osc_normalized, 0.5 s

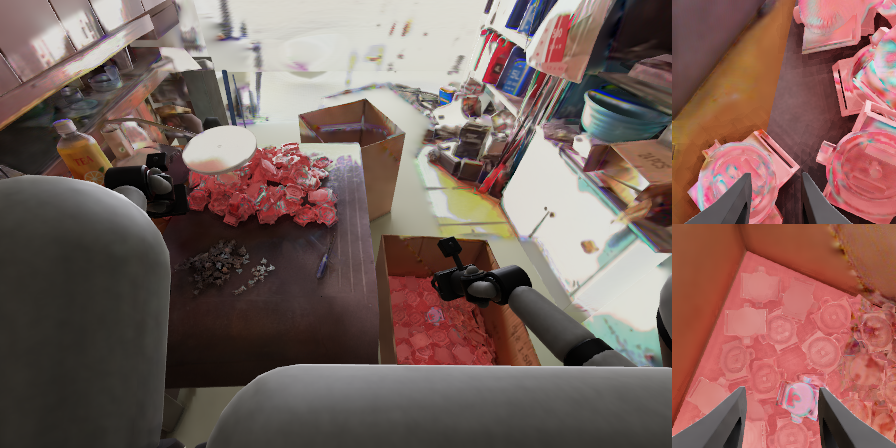R 508 -223 247, 54 20 -82, 34 -94 -1, 37. L 623 459 405, 62 14 -77, 22 -98 0, 27. Base. Camera 62 57 928, 69 0 -72, 1 -100 1

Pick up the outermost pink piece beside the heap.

[0.000, 0.000, 0.000, 0.000, 0.000, 0.000, 0.15, 0.011, -0.024, -0.012, 0.001, 0.002, -0.019, 1.00, 0.000, 0.000, 0.000]
